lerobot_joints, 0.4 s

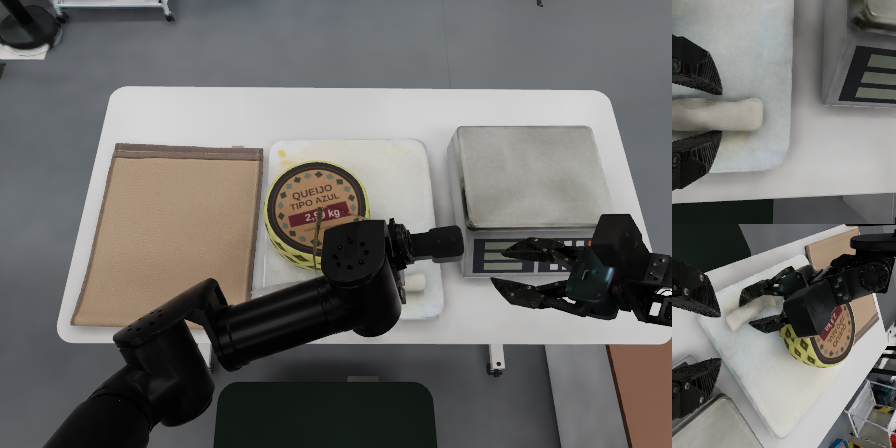R joints -35 -102 58 -126 -60 12 28, 366 -271 204, 34 61 -72, 87 -49 0, 44. L joints -44 1 -70 -88 -26 75 -66, 383 -135 42, 2 -31 -95, -100 -6 0, 38. Camera 170 -9 866, 37 0 -93, 2 -100 1
{"right_j1.pos": -35.0, "right_j2.pos": -102.0, "right_j3.pos": 57.5, "right_j4.pos": -126.1, "right_j5.pos": -60.2, "right_j6.pos": 12.2, "right_j7.pos": 27.8, "right_grip.pos": 46, "left_j1.pos": -44.1, "left_j2.pos": 0.7, "left_j3.pos": -69.9, "left_j4.pos": -88.0, "left_j5.pos": -25.5, "left_j6.pos": 75.1, "left_j7.pos": -65.6, "left_grip.pos": 41}

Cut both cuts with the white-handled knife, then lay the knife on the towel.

{"right_j1.pos": -34.5, "right_j2.pos": -103.5, "right_j3.pos": 58.7, "right_j4.pos": -132.1, "right_j5.pos": -56.6, "right_j6.pos": 11.7, "right_j7.pos": 18.9, "right_grip.pos": 46, "left_j1.pos": -47.3, "left_j2.pos": 1.4, "left_j3.pos": -71.3, "left_j4.pos": -92.2, "left_j5.pos": -25.8, "left_j6.pos": 79.9, "left_j7.pos": -69.3, "left_grip.pos": 0}
